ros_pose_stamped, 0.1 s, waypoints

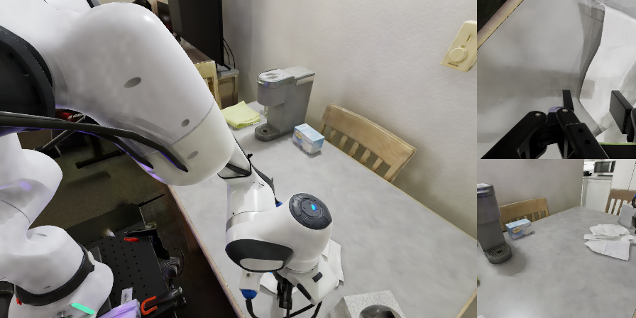R 429 -277 43, 0 1 -100, 69 72 0, 40. Camera 217 -400 686, 41 62 -67, 84 -54 0
pose: {position: {x: 0.4289, y: -0.2769, z: 0.0426}, orientation: {x: -0.372, y: -0.928, z: -0.003, w: 0.002}}
gripper: {position: 0.0404}

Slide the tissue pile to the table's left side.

pose: {position: {x: 0.4266, y: -0.2772, z: 0.0366}, orientation: {x: -0.375, y: -0.927, z: -0.001, w: 0.000}}
gripper: {position: 0.0403}
